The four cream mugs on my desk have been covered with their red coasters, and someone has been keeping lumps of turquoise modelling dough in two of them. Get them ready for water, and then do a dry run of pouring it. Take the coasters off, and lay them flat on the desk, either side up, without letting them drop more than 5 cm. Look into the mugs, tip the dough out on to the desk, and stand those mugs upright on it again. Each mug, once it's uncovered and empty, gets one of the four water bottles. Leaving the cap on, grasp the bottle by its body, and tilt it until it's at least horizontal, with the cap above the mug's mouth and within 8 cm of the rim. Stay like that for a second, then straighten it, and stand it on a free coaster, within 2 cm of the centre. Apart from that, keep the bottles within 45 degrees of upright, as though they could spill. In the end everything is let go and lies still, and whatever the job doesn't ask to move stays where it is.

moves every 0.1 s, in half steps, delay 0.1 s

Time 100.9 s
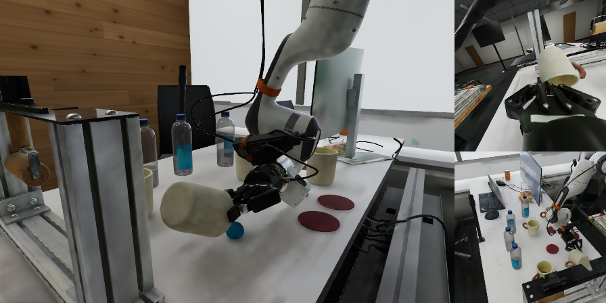C515 R500557357445509417421525555010e571442375

R498504506
hold
hold
hold
hold
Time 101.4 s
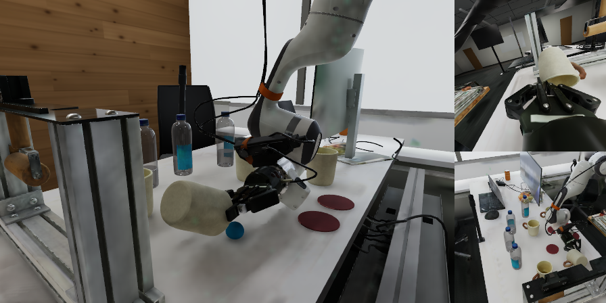C515 R500558358443507418422526556010e572443375

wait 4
R499494502505498496490
R500492504509496494490
R500484512520492484490
R500478519529490473490
R502470530546486458490
R508460536558480445490
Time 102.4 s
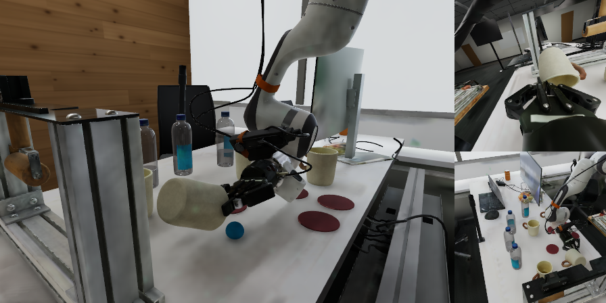C515 R498556361446517418422526557010e570437370

R516452546571478436490
R519444557581476431490
R522446570588478432490
R524450581593480435490
R523456599594482441490
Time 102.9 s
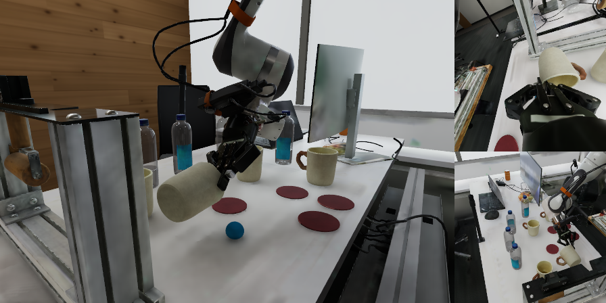C515 R497548371472564428423530557010e568420353

R520462612595484444490
R510466627594484448490
R498468638595484451490
R482468652595484454490
R469466662598484457490
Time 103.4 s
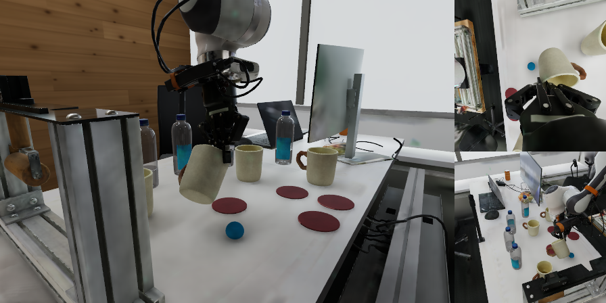C515 R500541392514597480425524562010e566412338

R457472666596484464490
R448482668594482467490
R445510652582482478490
R443532636571482488490
R449560600549484498490
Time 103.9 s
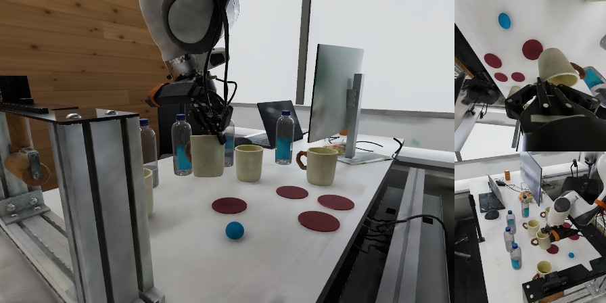C515 R497537417535587534423506564010e558416336

R457574572532488501490
R466572547519490503490
R467562534512490503490
R467544526510490504490
R466530524510492504490
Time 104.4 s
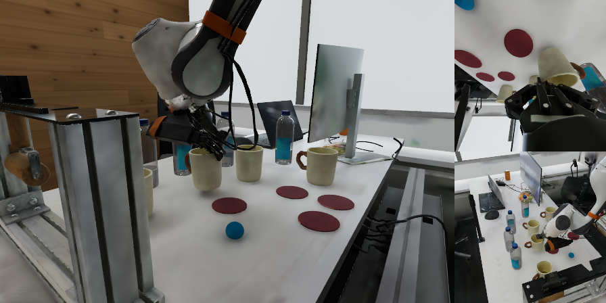C515 R496551423536583543422501562010e549423339

R467518522508492505490
R470512521508492505490
R471506520507490504490
R473502521507490504490
R474502519507490504490
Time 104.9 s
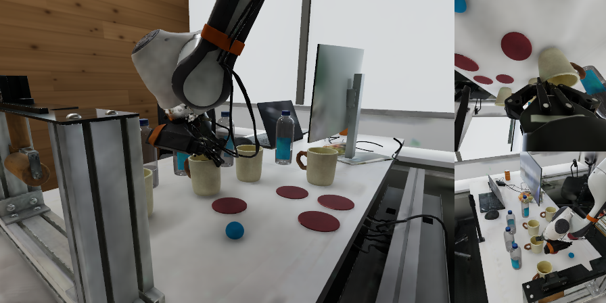C515 R495554423536582544422500562010e547426340

R474502519507490504490
R474502519507492504490
R473502516507492504490
R477502514505494503490
R485500509503496502490
R491500506
R498498503
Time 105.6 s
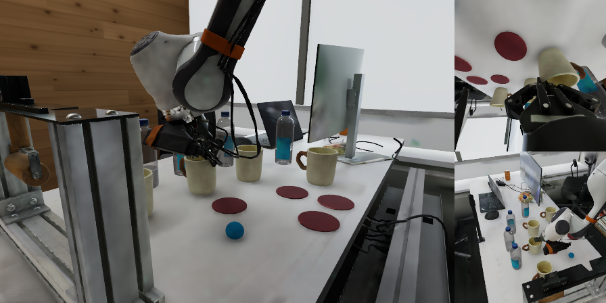C515 R492554425532582548420497560010e546426340

hold
hold
hold
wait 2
R501498498500500500534
R501498498500500500534
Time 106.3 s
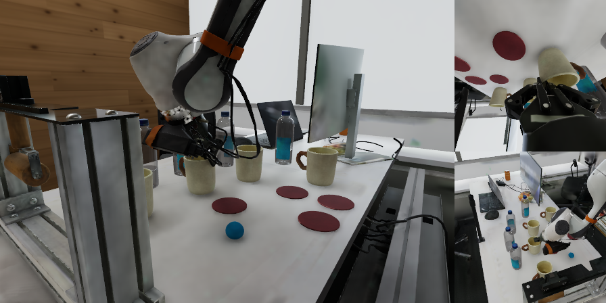C515 R492554426532582548420497560010e546426340

R500484496500500500533
R502472489498500499524
R513434487498500499515
R525400483498500496506
R562386492496502495500
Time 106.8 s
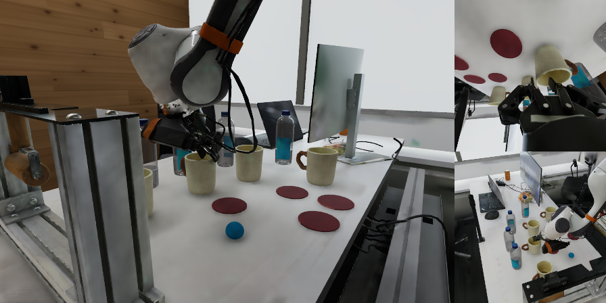C515 R490547428531581550420494560044e549423338

R597388500496502495500
R639412507494504494500
R670438515494504491500
R687464514495508490500
R693480508496510491500
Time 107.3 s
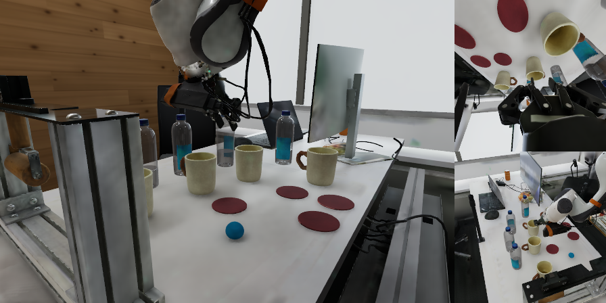C515 R509528434535579550423495563044e562414335

R690498499496512491500
R685508491498514492500
R681524486499518494500
R678534484500520496500
R675548485502520494500
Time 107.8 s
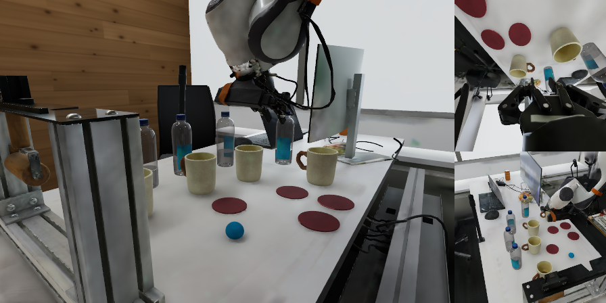C515 R544527439547575547430499572044e573408334

R671558484502520494500
R661566485502520494500
R651570486500520496500
R616564488500516496500
R585556489499512497500
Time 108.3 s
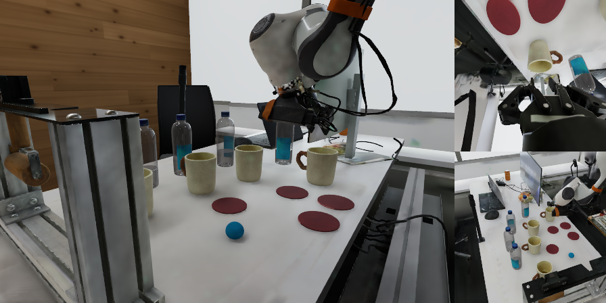C515 R571535439556571543440500580044e577407336

R547542489498508499500
R521530489
R508522491
R505518492
R505518492
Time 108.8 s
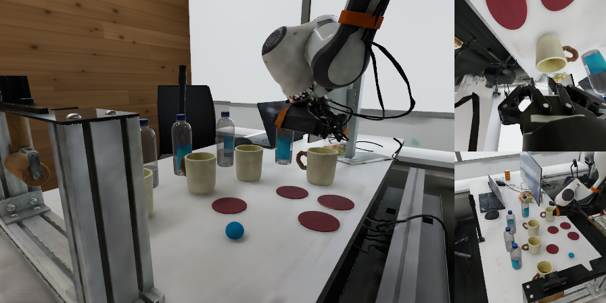C515 R579539439559570541443499582044e577409338

R505518492
R504514493
R503508495
hold
hold
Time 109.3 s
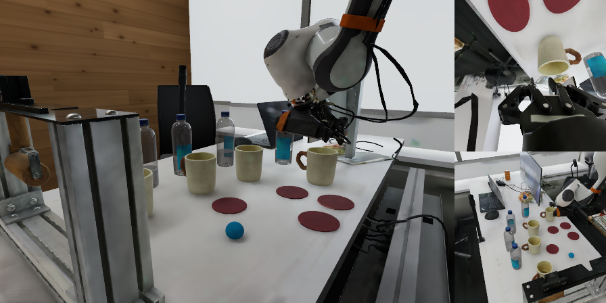C515 R580541438559571540443501582044e577409339

hold
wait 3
R503510502
R507524504
R512546510
R518566513
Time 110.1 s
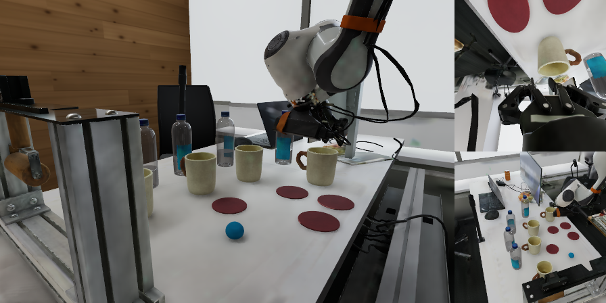C515 R580543438558571540443500582044e576410341

R518570513
R515566517
R509544520
R502524523
R498508522
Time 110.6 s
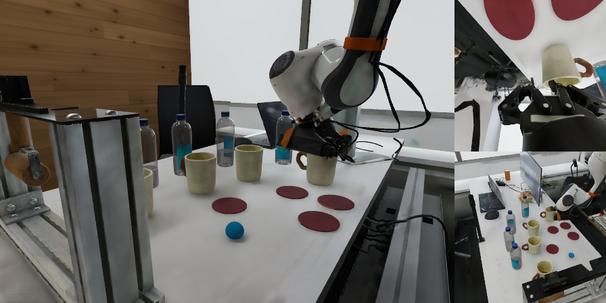C515 R583554437558572539444501583044e572414345

R496500521
R497498519
R499498516
R500500514
R501502510
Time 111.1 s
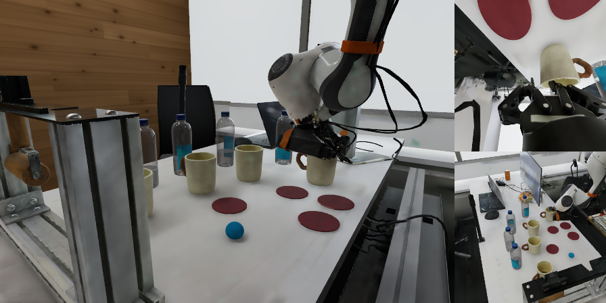C515 R582553439558571540444500583044e570415346

R501502506
hold
hold
hold
R498498499
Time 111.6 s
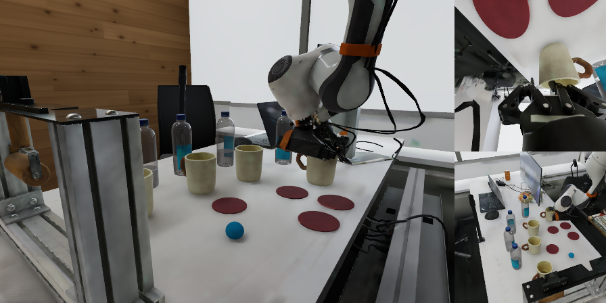C515 R583554440558571540443500582044e570415347

R499498497
R499498497
R499498497
R498498496
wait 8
R502498497500500500460
R502498497500500500460
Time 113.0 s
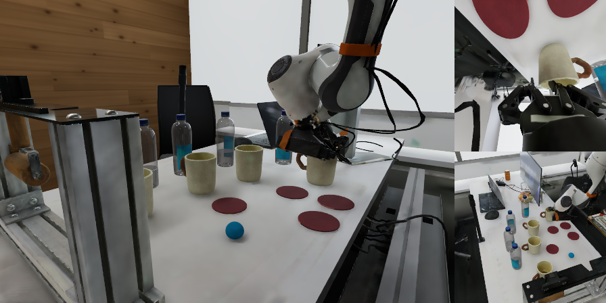C515 R582554440558571540443500582041e570415347

R501498498500500500460
R501498498500500500468
R501498498500500500478
R500498500500500500488
R500498500500500500489
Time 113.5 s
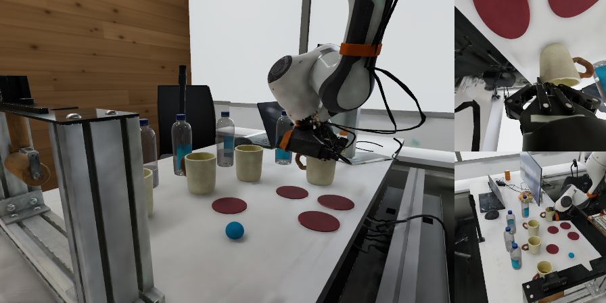C515 R582554440558571540443500582011e570415347

R500498500500500500489
R500498500500500500489
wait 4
R498482496
R496466495499500502490
R478438474487498509490
R461412454479498515490
R435410419461498525490
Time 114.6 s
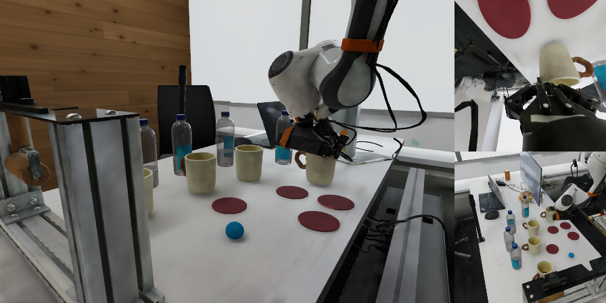C515 R580550438556574538443502582011e574412343

R417416391450498530490
R405442369440496535490
R400466359436494538490
R399488356432492540490
R397500360432492540490
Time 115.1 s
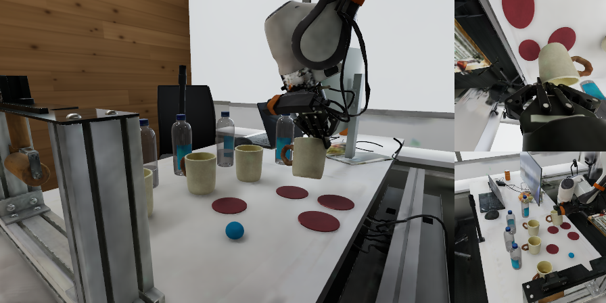C515 R564541416538592509440518578011e584405332

R395508363431492539490
R391512365431490539490
R389514369429490541490
R386516374428492540490
R383522379425492540490
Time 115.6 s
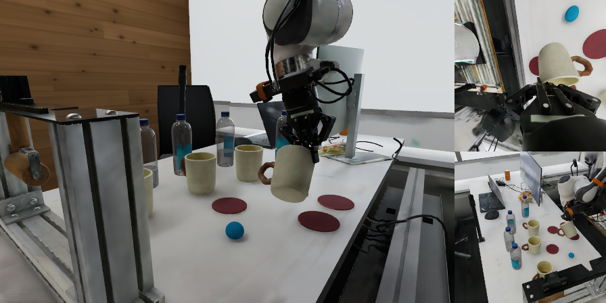C515 R548544390518594472431532565011e584404330

R381528385423492539490
R382536390420494541490
R387540398416496544490
R402542415412500549490
R413542431410506552490
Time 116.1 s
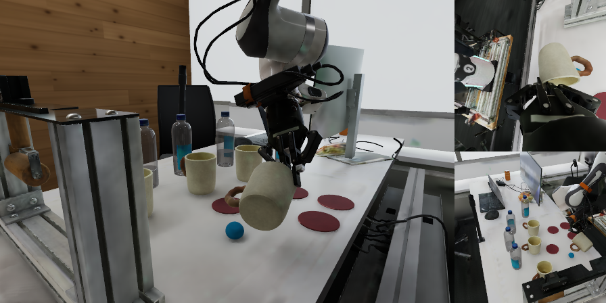C515 R531547364500573432419540543011e574410339

R431540456415512553490
R443536474418516552490
R454530490427518549490
R461524499433518546490
R465516506445518539490
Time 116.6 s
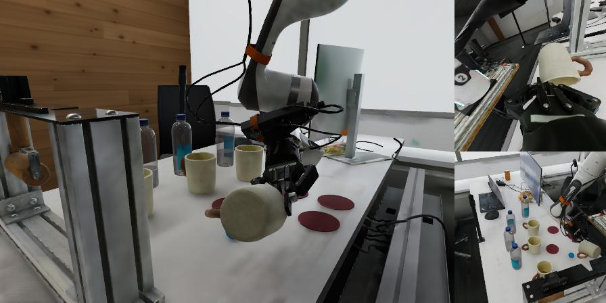C515 R525554352480528406410534529011e563429361

R468510513453516534490
R469504516465514525490
R470498517473512521490
R470496517480510516490
R472492515487508513490
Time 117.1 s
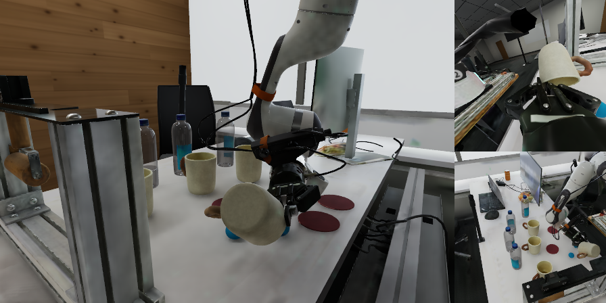C515 R524557351474508404408528527011e563442371

R473490513489508510490
R475490513490508508490
R475490513490508508490
R481496512491506506490
R487500509495504504490
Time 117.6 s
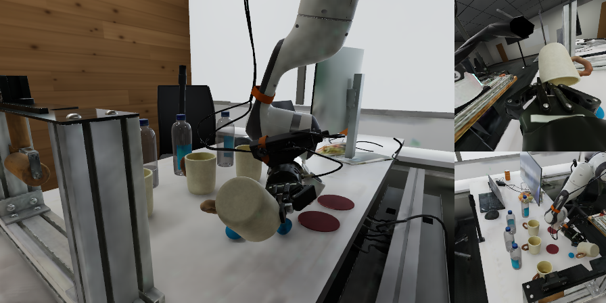C515 R522555352472504404408526528011e563444372

R495504504
hold
hold
hold
R499496497
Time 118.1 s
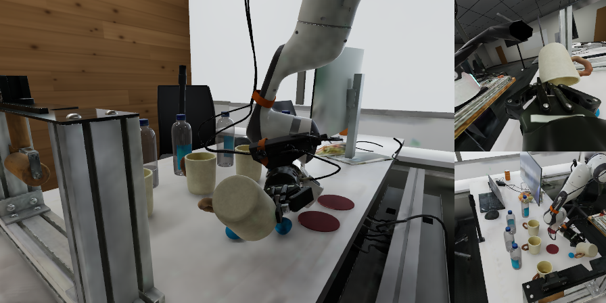C515 R521556353470502404408525529011e564445373

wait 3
R502496501505498496490
R502494504511496493490
R506488513525492483490
R509486520540488473490
R520478532561484460490
R531468541576480451490
R548458559587482444490
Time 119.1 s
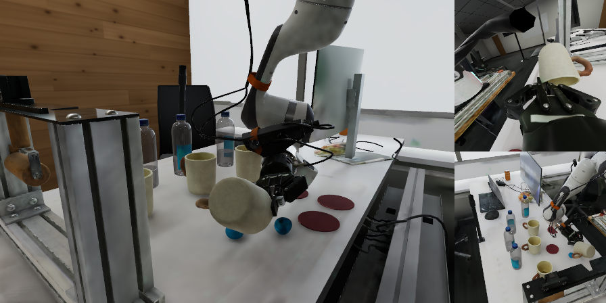C515 R520555358475521405410530530011e564438367

R560452571596486442490
R580450591597494443490
R596452603599500449490
R609456616595506454490
R614460624593508457490
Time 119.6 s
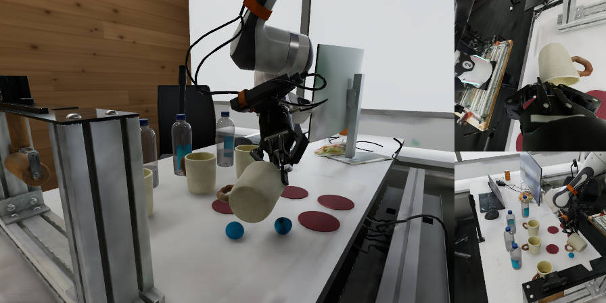C515 R532547378502577437421540546011e571414344

R614462626589508459490
R610462629586508462490
R605464630582508464490
R598464633581506466490
R596466636578504466490
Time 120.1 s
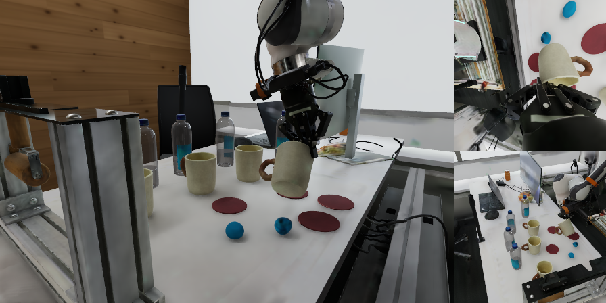C515 R555541403526595482435531569011e583405332

R593466637578504466490
R592472639577502468490
R591480640576502470490
R580502628568500474490
R570526617560498479490
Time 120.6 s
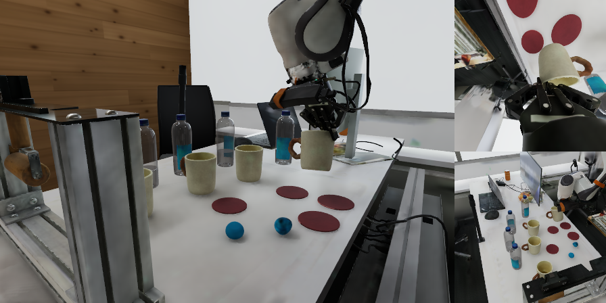C515 R574536425548585519444513582011e586404332

R542558588544496487490
R517582563528494494490
R495586542514492500490
R483580534509492501490
R478562531505490503490
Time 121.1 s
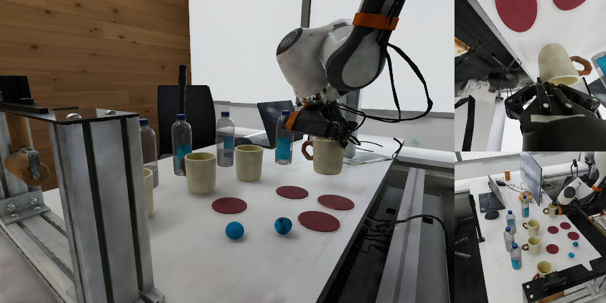C515 R585546435557574536446500584010e579409340

R478548531503490502490
R479534529502490504490
R480524528502490504490
R481516526502490504490
R482512524502490504490
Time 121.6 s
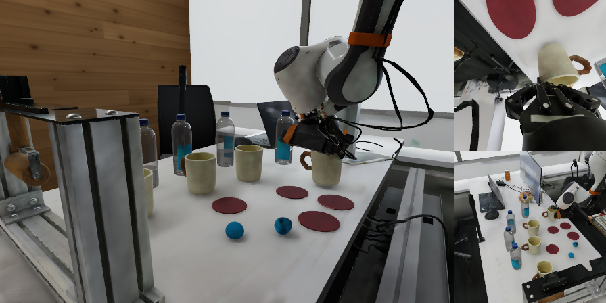C515 R584552436557573537446500584010e575412345

R482508522502490504490
R482508522502490504490
R482508522502492504490
R483508520502492504490
R487508518502492504490
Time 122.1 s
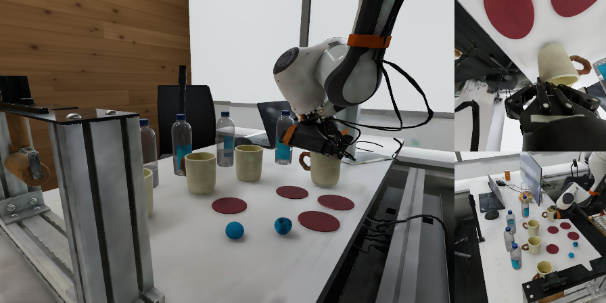C515 R584552437556573538445499584010e574413345

R493506512
R497504505
hold
hold
hold
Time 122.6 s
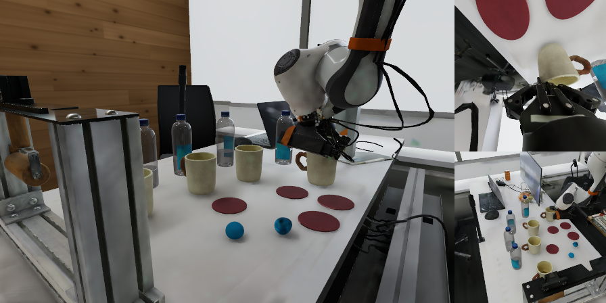C515 R582553439554574540443497582010e574413346

hold
R500498500500500500540
R500498500500500500540
R497482498498500499540
R494470491498500499540
R483430489487488494540
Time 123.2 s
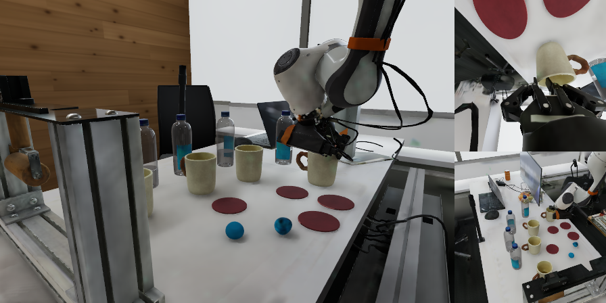C515 R582552441554574541443496582038e575412345

R475396487477476488540
R468378491458458481540
R463376495445442475532
R458394502435430468523
R457416508428420464514
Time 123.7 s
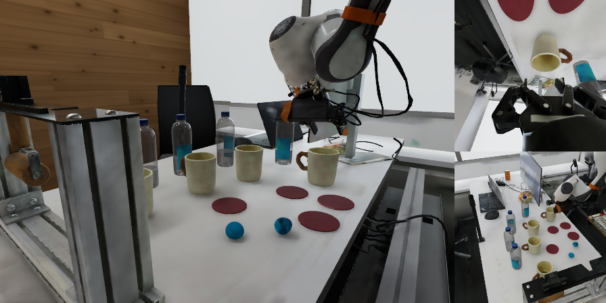C515 R576532445551576541424518562083e581407338

R449444513425414458505
R442464518424412455500
R432486521424410452500
R427502525425410450500
R428518532427410447500
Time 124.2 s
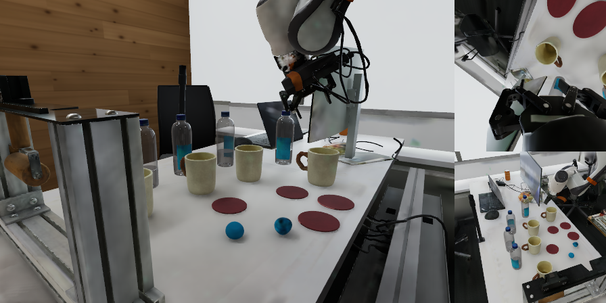C515 R565521451550578538416554499088e581407337

R431528539429410444500
R438532546430412439500
R445534550429414436500
R452538557432418431500
R456540562434420428500
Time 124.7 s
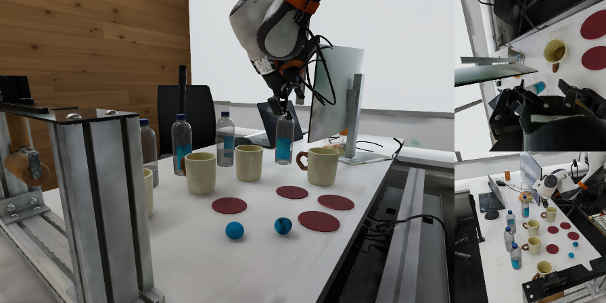C515 R555522460557573539460566436088e571414345

R459546569438420426500
R460552574440420422500
R461558577442420419500
R461562577445420418500
R460564574447424419500
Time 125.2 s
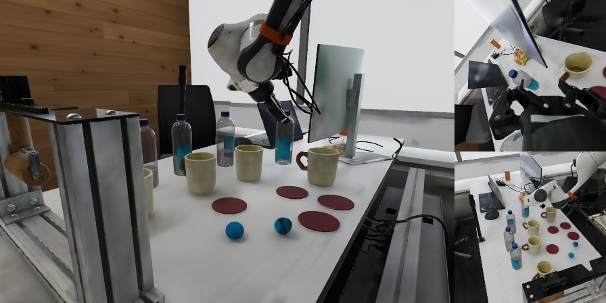C515 R548528473565558550529542414088e561425355

R460564572450428421500
R464552558460444437500
R470542545469458452500
R477530526479476470500
R483518513487488483500
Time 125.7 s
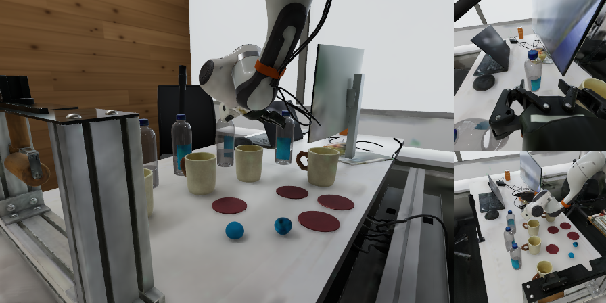C515 R544536483565546561567505426088e555436361

R488512504491494492500
R491510499494498494500
R493512496495500497500
R496514495495500497500
R496514495
